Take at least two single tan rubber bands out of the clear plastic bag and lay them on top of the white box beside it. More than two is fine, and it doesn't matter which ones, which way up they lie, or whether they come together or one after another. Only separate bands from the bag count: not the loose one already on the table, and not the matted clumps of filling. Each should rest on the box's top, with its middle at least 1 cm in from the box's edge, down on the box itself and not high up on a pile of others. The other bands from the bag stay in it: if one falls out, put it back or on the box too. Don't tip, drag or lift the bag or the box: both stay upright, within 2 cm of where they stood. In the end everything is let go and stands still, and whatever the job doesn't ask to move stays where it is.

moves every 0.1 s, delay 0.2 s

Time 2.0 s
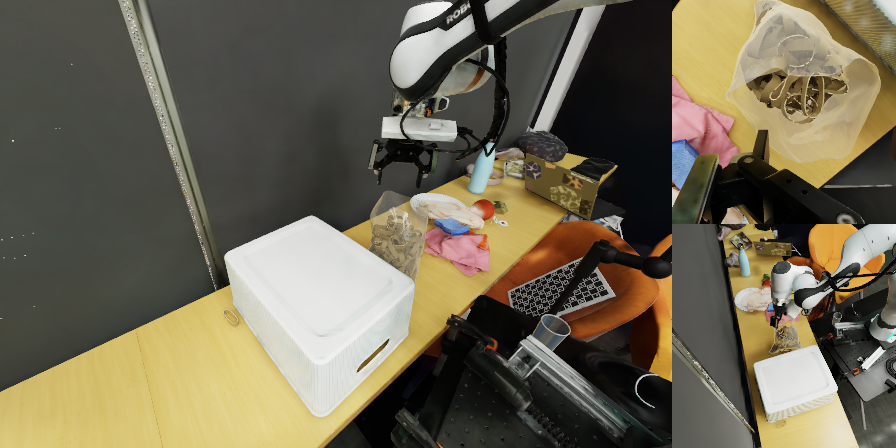C535 R540579402500600502401499511088e600474304

R500499503
hold
hold
hold
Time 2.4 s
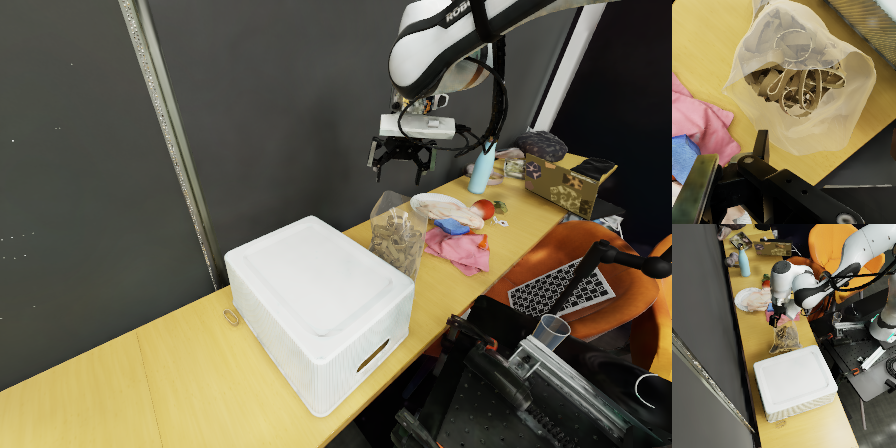C535 R539578403500600504401500512088e600474304

hold
hold
hold
R501499498
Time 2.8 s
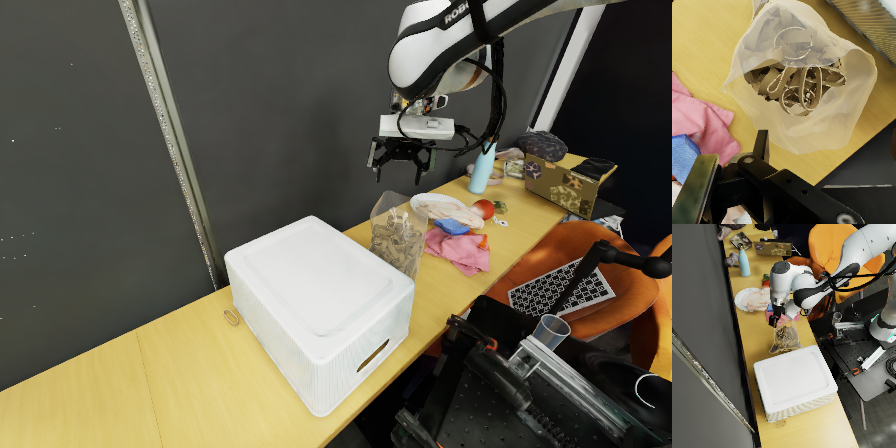C535 R539579403500600503401500512088e600474305

hold
hold
R499512497505499498460
R498526495511499497460
R496540492516499496460
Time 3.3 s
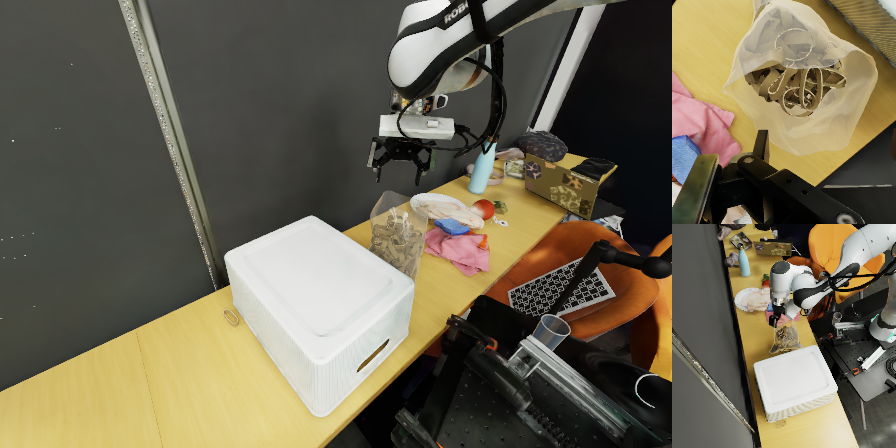C535 R540579403501600504401501512085e600474305

R494550488519499496461
R495553486514499498471
R497552488509499500481
R500543493505499501491
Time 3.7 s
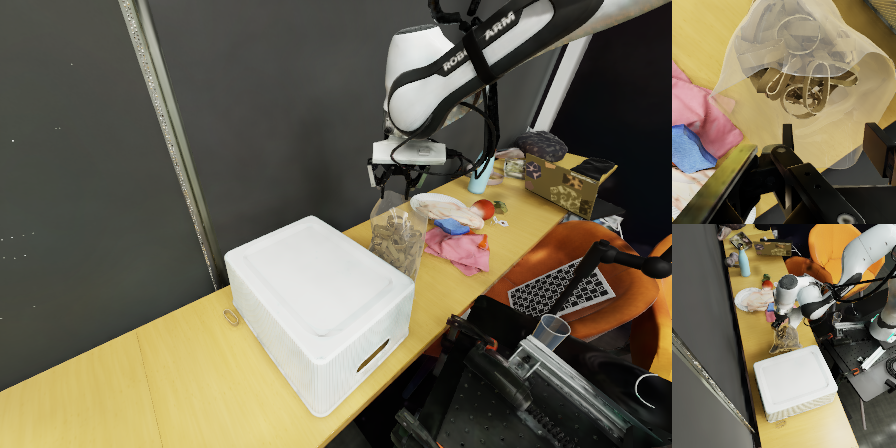C535 R538591402507598519401505511045e598475305

R502534498504499502500
R502526498503500502500
R501521496502500502500
R500513495
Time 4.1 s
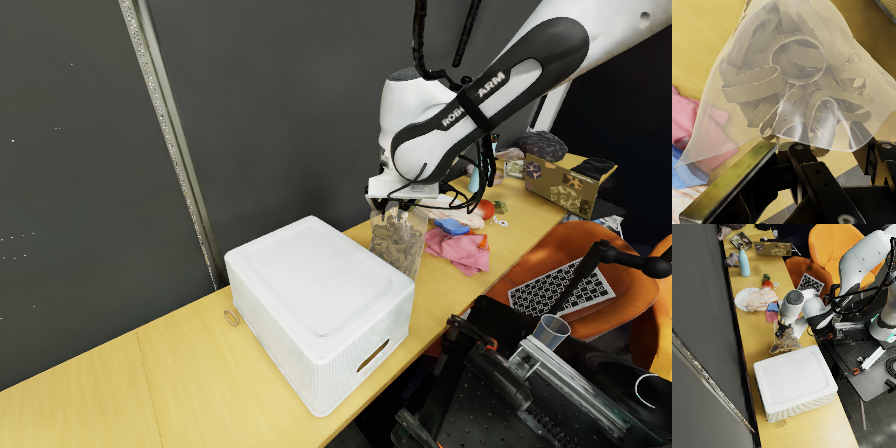C535 R539603401508597522401505511036e595477307

R500507496
R500503497502499502500
R500501497502499502500
R500501497502499502464
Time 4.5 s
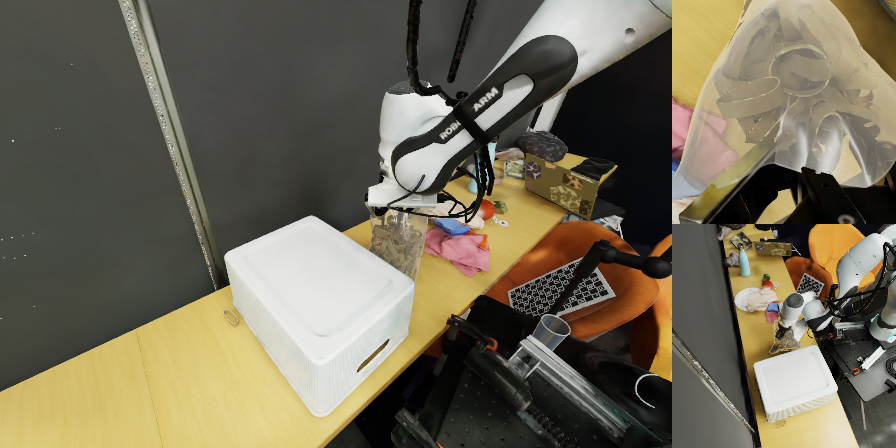C535 R539606401508597522401505511036e594478308

R500501497502499502464
R501501496502499501467
R501500496501500501476
R501490496501500500476
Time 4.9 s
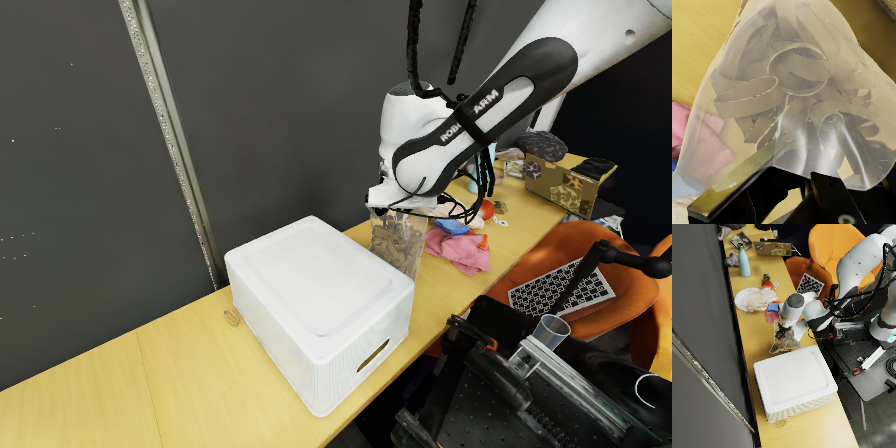C535 R538606401506597523401504511024e594478308

R502481497500500500476
R502472498
R503465498
R504457497
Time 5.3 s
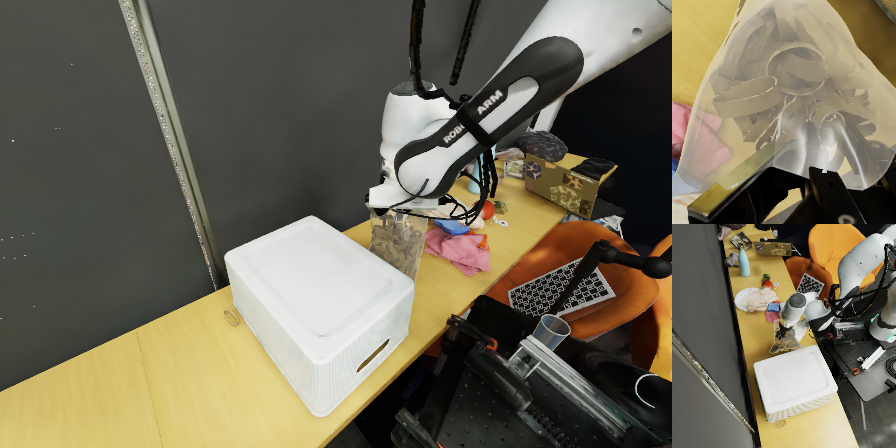C535 R538604401505597525401502510024e595477306

R503451496
R502445496
R501441496497499499490
R499455496497499499490
